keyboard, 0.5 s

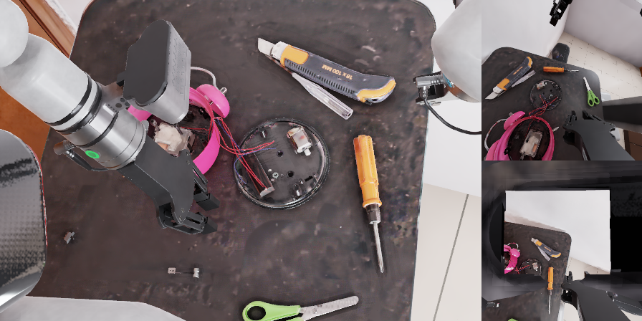R 74 694 351, -2 94 34, 100 0 5, 37. L -198 767 270, 36 91 -21, -1 -22 -97, 23. Camera 847, -19 90 39, 98 20 0

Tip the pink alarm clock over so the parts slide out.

L> d14 f2 s11 k4 j6
